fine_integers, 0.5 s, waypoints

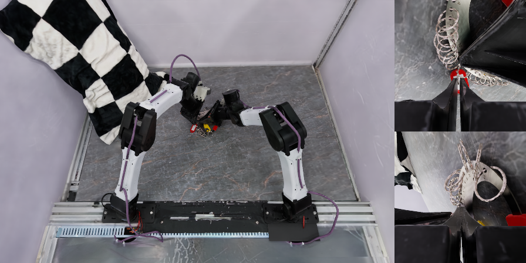R 412 27 15, 35 74 -57, -25 -51 -82, 0. L 397 59 30, 11 -32 -94, -57 -80 21, 2. Camera -167 14 956, 48 3 -88, 1 -100 -3
41155,2740,1542,-21294,4896,-2485,0,39693,5882,3029,27214,-8235,2909,181

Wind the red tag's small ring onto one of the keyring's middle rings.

40585,2339,168,-21506,5131,-2326,0,40620,6408,2752,27514,-8089,3397,4
